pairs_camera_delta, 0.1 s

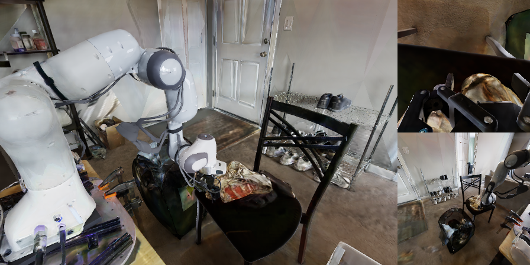R 48 319 1007, 5 88 47, -60 -35 72, 88. Camera 483, -2 -89 -46

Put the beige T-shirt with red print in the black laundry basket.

position x=+9 y=+8 z=+12 rotation rx=+0.5 ry=-0.5 rz=-0.2 grip=-40
